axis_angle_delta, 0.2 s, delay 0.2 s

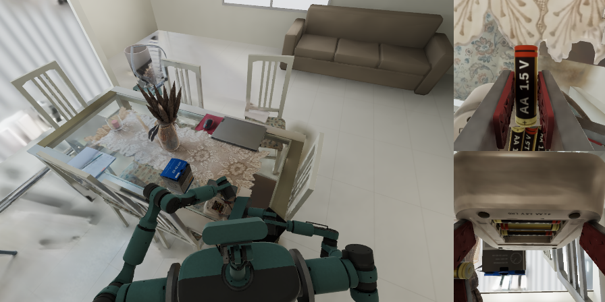R 410 19 52, 42 79 -44, -89 46 0, 71. L 491 17 88, 31 0 -95, -35 -93 -11, 14. Camera -90 20 1130, 65 -4 -76, -10 -99 -3

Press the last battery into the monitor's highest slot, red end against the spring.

right position: 0.0 0.0 0.0; gripper: 7.1
left position: -0.7 -0.1 0.6; rotation: 0.57 -0.59 -0.58 1.7; gripper: 0.0
